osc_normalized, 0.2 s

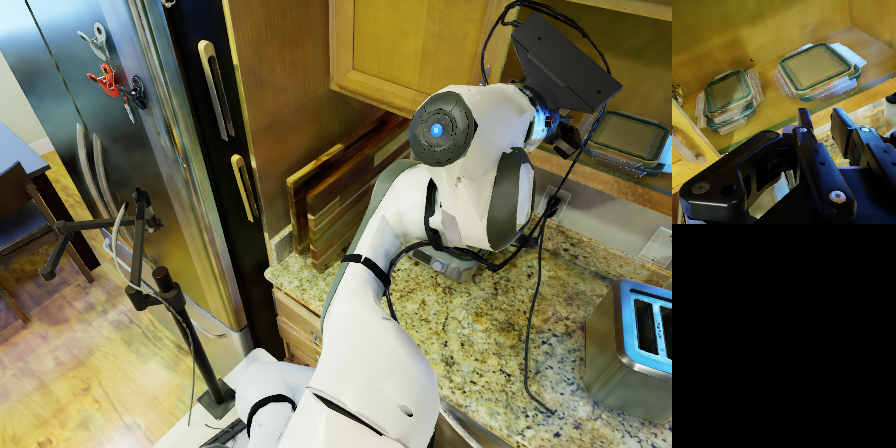R 451 -122 709, 93 -14 -34, -26 -91 -33, 18. Camera -203 -220 1051, 55 45 -70, 62 -78 -1

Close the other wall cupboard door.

[-0.201, -0.260, 0.017, 0.172, -0.042, -0.085, 0.58]
